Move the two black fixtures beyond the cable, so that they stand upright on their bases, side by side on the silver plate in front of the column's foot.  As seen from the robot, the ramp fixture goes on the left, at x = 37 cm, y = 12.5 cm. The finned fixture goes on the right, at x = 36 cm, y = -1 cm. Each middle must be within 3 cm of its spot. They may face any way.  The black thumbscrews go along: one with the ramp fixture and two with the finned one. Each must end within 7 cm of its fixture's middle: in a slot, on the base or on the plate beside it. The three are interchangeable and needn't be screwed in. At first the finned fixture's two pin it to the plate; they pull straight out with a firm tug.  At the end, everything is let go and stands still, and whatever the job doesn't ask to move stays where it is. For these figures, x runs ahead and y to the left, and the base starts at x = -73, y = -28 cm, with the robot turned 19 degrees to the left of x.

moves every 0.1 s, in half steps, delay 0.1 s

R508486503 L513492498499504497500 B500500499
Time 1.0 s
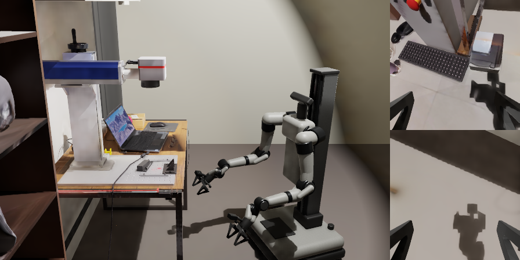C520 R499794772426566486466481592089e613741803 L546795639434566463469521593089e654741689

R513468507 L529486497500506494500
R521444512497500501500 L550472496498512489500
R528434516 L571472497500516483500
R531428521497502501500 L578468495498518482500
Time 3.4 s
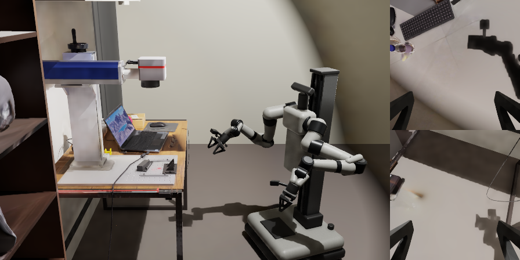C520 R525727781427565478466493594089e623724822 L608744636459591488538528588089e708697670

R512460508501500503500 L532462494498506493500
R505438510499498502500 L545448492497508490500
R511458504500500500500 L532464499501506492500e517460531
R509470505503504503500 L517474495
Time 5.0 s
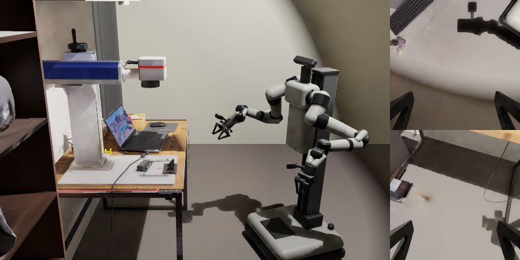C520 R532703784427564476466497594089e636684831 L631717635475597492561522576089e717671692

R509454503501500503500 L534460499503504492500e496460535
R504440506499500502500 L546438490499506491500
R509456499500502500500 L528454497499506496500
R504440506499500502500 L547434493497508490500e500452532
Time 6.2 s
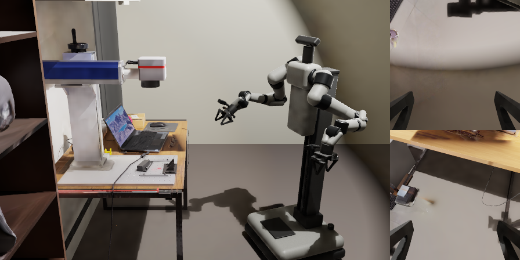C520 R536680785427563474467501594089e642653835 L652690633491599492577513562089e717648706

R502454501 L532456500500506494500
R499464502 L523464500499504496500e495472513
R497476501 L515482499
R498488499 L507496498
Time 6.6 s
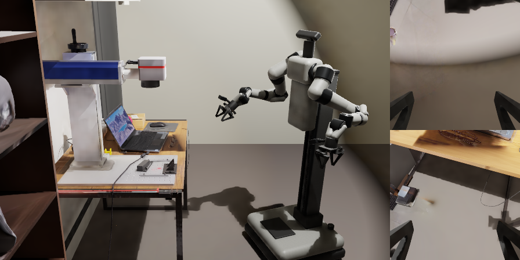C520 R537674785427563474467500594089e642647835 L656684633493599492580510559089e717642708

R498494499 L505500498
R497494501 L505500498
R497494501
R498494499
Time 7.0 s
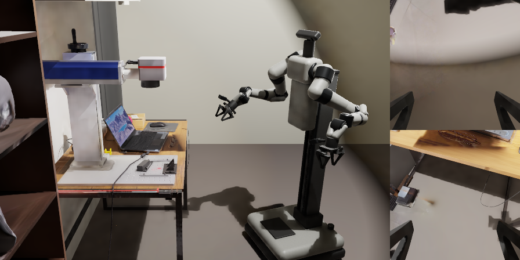C520 R536674785427563474467500594089e642646835 L657684632494599492579510560089e717642708

R498494499
R500496500
hold
B505499496
B510498492
B515498490
B518497488
B519497488
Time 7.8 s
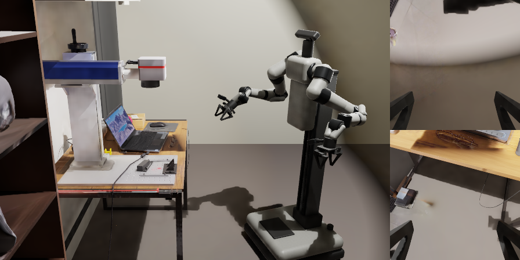C520 R535673786426563475469500595089e642646835 L653684632494599492580510559089e714642707

B519497488
B519497488
B519497488
B519496488
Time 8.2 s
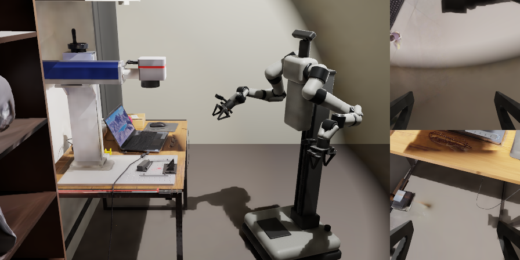C520 R531673789425563477471500596089e639646835 L645684631493599492582510557089e708642704

B519496488
B519496488
B519497488
B519497488
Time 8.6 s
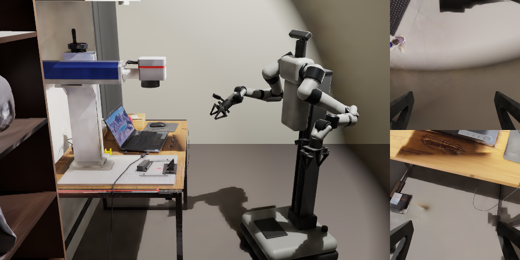C520 R527673792425563479474500596089e636646834 L636684631493599492583510555089e701642702

B519497488
B519497488
B519496488
B519496488
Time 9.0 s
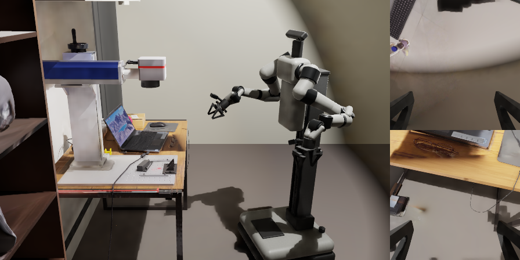C520 R523673794424563481476500597089e633646834 L628684631493599492585510552089e695642700

B519496488
B519497489
B519497489
B519497488
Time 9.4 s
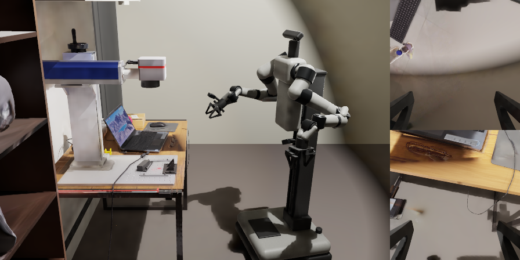C520 R519673797424563483479500598089e630646834 L620684631493599493586510550089e689642698

B519497488
B519496488
B519496488
B519496488
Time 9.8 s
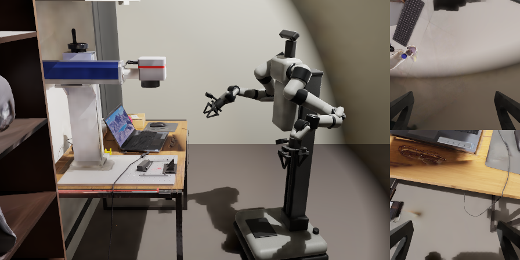C520 R515673800423563485481500598089e628646834 L612684631492599493587510548089e682642697

B519497488
B519497488
B519497488
B519497488
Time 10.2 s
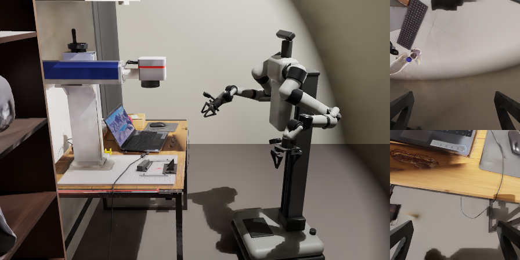C520 R512673803423563487484500599089e625646834 L604684631492599493588510546089e676642695

B519497488
B519497488
B519497488
B519497489
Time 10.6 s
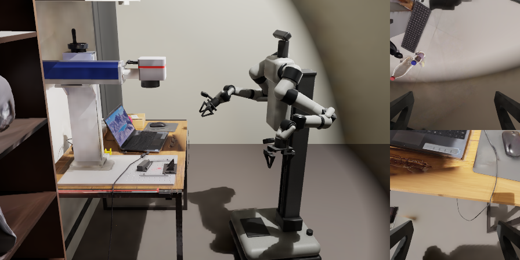C520 R508673806423563489487500599089e622646834 L596684632492599493590510543089e669642694

B519496489
B519496488
B519496488
B519497488
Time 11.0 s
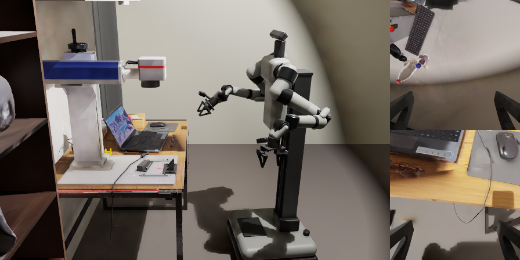C520 R504673809423563491489500599089e619646834 L588684633492599493591510541089e663642693

B519497488
B519497488
B519497488
B519497488
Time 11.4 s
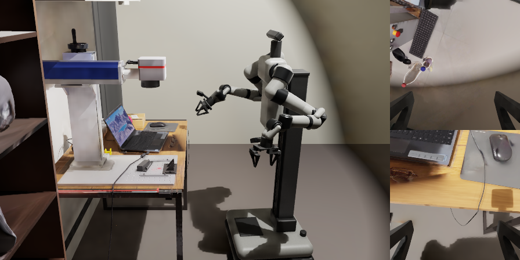C520 R501673812422563494492500600089e616646834 L579684634492599494592510538089e656642692

B519497488
B519497488
B519497488
B519497488
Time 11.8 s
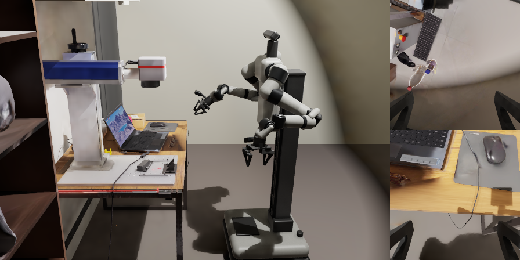C520 R498673815422563496494500600089e614646834 L571684635492599494593510536089e650642691

B520497489
B520497489
B520496488
B519496488
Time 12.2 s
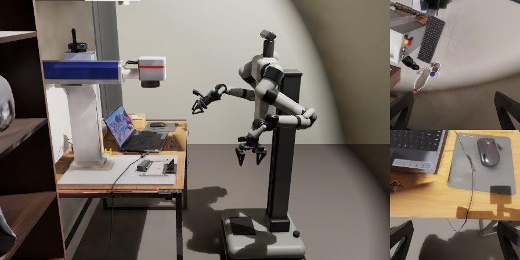C520 R494673819422563498497500600089e611646835 L563684637491599494594510534089e643642691

B519496488
B519497488
B519497488
B519497488
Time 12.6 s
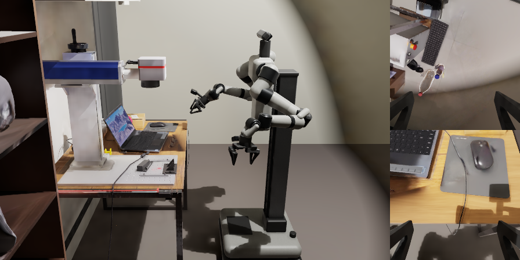C520 R491673822422563500500500600089e608646835 L555684639491599494594510531089e637642691

B519497488
B519497488
B519497488
B519497488
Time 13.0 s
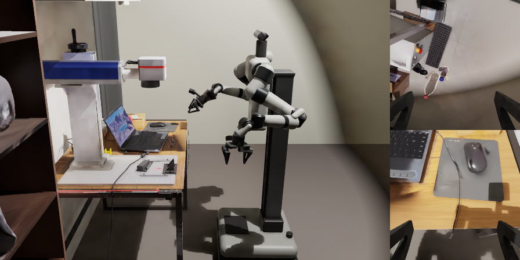C520 R488673826422563502502500600089e605646836 L547684641491599495595510529089e630642690

B520497488
B520497488
B520497489
B519497489
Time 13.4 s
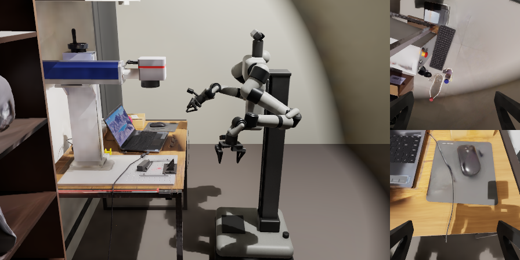C520 R485673830422563504505500600089e602646836 L539684643491599495596510526089e623642690

B519497488
B519497488
B519497488
B519497488
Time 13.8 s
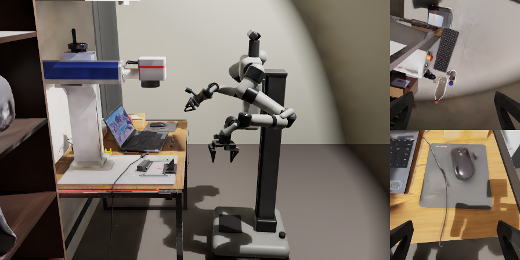C520 R482673833422563506508500600089e600646837 L532684645491599495597510524089e617642690

B519497488
B519497488
B519497488
B520497488
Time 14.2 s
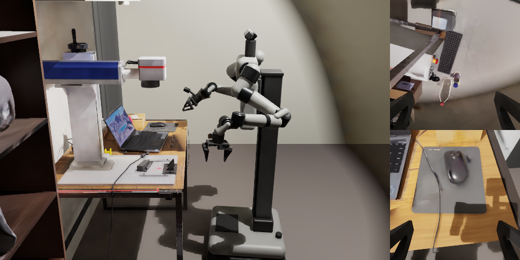C520 R479673837422563508510500599089e597646838 L524684648491599495597510521089e610642691

B520497488
B520497488
B519497488
B519497488
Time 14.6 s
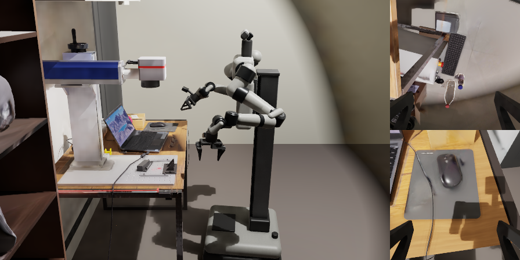C520 R477673841423563510513500599089e594646838 L516684650491599496598510518089e603642691

B519497488
B519497488
B520497489
B520497489
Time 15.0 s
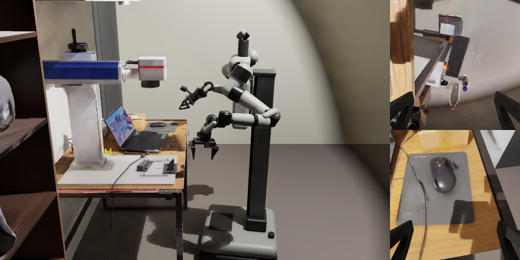C520 R474673845423563512516500599089e591646839 L508684653491599496598510516089e597642692

B519497488
B519497488
B519497488
B519497488
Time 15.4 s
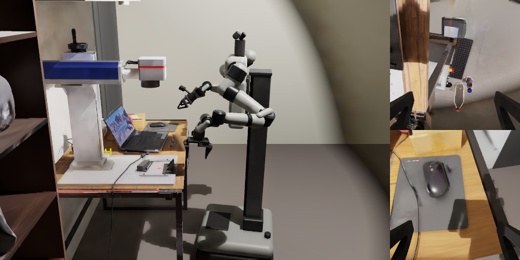C520 R472673849423563514518500598089e589646840 L501684657490599496599510513089e590642693

B520497488
B520497488
B520497488
B519497488
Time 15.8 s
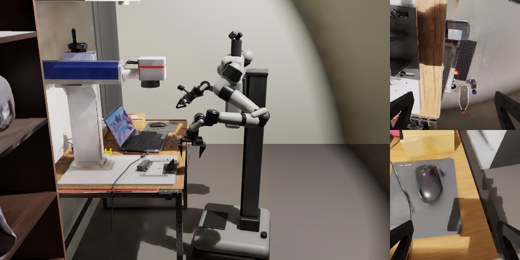C520 R469673853424563516521500598089e586646841 L493684660490599496599510511089e584642694

B519497488
B519497489
B519497488
B519497488
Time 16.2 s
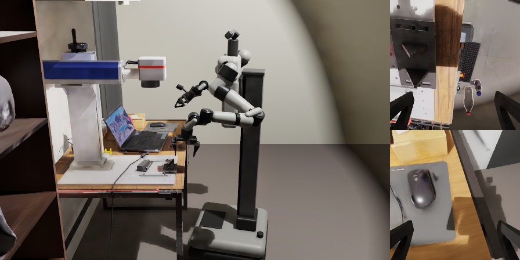C520 R467673857424563518523500597089e583646842 L486684664490599497599510508089e577642695

B519497488
B520497488
B520497488
B520498488
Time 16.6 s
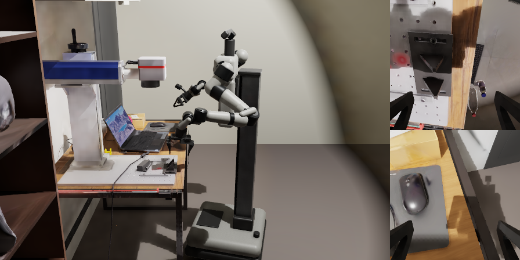C520 R465673861425563520526500597089e581646843 L479684667490599497599510505089e571642696

B520498488
B519498488
B519497488
B519497488
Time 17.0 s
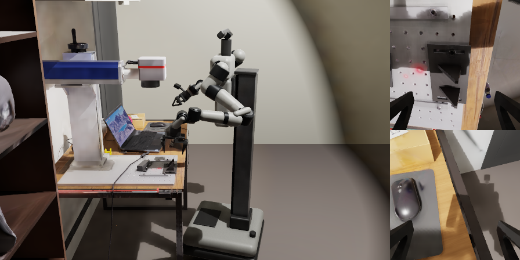C520 R462673865425563522528500596089e578646844 L471684671490599497599510503089e564642698

B519497488
B519497489
B520497489
B520497489
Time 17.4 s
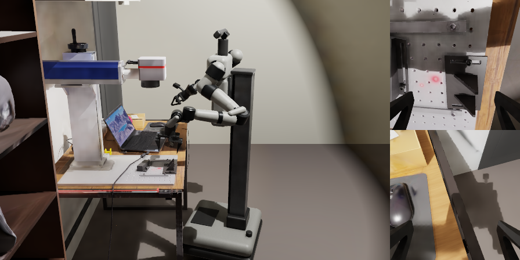C520 R461673870426563524531500595089e576646846 L464684675490599497599510500089e558642699

B515498492
B510499495
hold
hold
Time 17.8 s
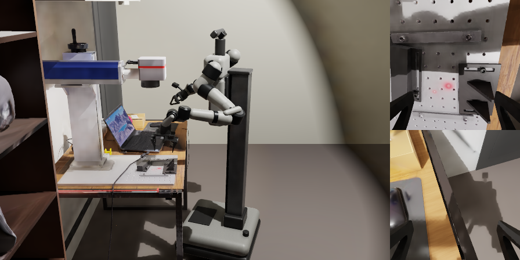C520 R459673873426563525533500595089e573646847 L459684678490599498599510498089e553642701

hold
hold
L520520497494498496460
L540540495491496492460
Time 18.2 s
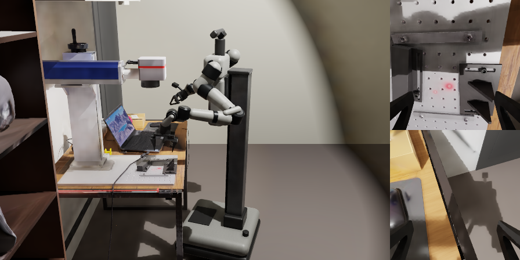C520 R459673873426563525533500595089e573646847 L459684678490599496600510499082e553642701

L534534501496498493460
L525530500496496495473
L519532500496498495488e503516533
L518534502499498496500e502518535
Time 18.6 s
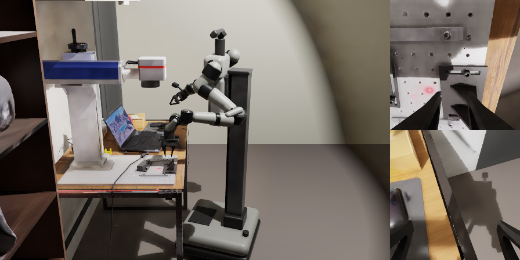C520 R459673873426563525533500595089e573646847 L466691677496600491600504500028e556644706

L513524500
L508520499499498498500
L504520499
L504518499e488516527
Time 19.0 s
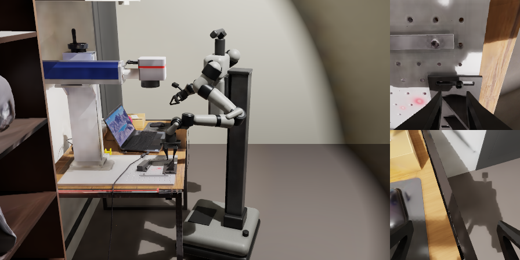C520 R459673873426563525533500595089e573646847 L468696677498600490600502501026e556646711

L504514499499500498500e486520532
L501514504
L501514502
L504514501
